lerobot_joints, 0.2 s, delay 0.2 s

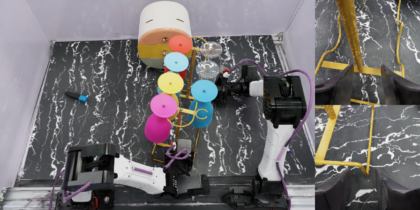R joints -2 125 67 2 -74 -51, 422 -166 19, 18 95 -25, 98 -20 -5, 40. L joints -90 104 54 -14 -76 -62, 158 -30 80, 97 -10 -23, -10 -99 -1, 43. Camera -173 23 951, 51 2 -86, -1 -100 -3
{"right_j1.pos": -2.0, "right_j2.pos": 124.9, "right_j3.pos": 66.9, "right_j4.pos": 2.1, "right_j5.pos": -73.8, "right_j6.pos": -51.2, "right_grip.pos": 44, "left_j1.pos": -89.9, "left_j2.pos": 103.7, "left_j3.pos": 53.6, "left_j4.pos": -13.7, "left_j5.pos": -75.8, "left_j6.pos": -62.3, "left_grip.pos": 47}

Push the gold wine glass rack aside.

{"right_j1.pos": -2.7, "right_j2.pos": 123.9, "right_j3.pos": 66.8, "right_j4.pos": 2.4, "right_j5.pos": -75.3, "right_j6.pos": -52.7, "right_grip.pos": 44, "left_j1.pos": -89.7, "left_j2.pos": 104.0, "left_j3.pos": 54.9, "left_j4.pos": -14.9, "left_j5.pos": -76.2, "left_j6.pos": -62.4, "left_grip.pos": 48}
